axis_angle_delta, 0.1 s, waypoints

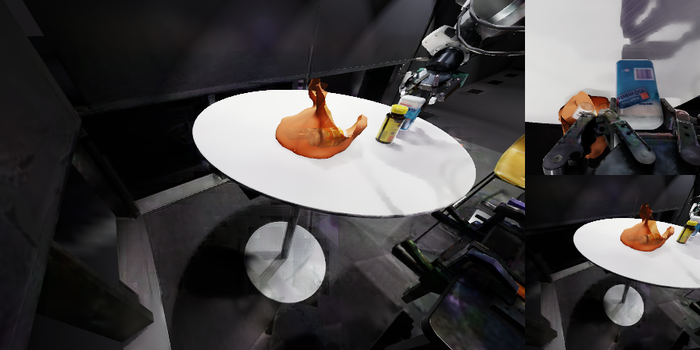R 522 -182 99, -6 70 -72, -100 -6 3, 58. Camera 288 515 259, 65 -44 -62, -53 -85 4

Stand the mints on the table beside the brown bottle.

position: -1.3 0.5 -0.5; rotation: -0.85 -0.51 0.10 2.5; gripper: 1.8
